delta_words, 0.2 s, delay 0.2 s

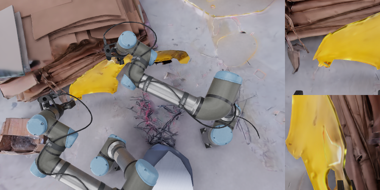R -259 1005 496, -40 90 19, -20 -29 94, 8. L -532 959 207, -13 86 49, 97 1 25, 88. Camera 1387, -10 96 24, 99 10 0

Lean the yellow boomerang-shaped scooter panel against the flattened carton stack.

R left 5 down 7 away 9 tipaway 1 tipleft 1 close 7 L right 0
